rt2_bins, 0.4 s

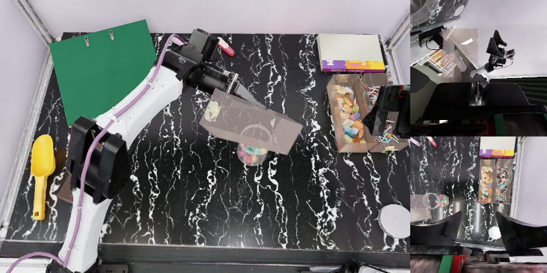R 334 -366 245, 71 9 -70, 6 -100 -7, 87. L 355 -95 248, -33 -91 -24, 70 -41 58, 2. Camera 7 1 850, 41 3 -91, 3 -100 -2

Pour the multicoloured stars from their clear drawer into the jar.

0 128 128 128 128 128 128 0 128 128 127 127 128 128 255
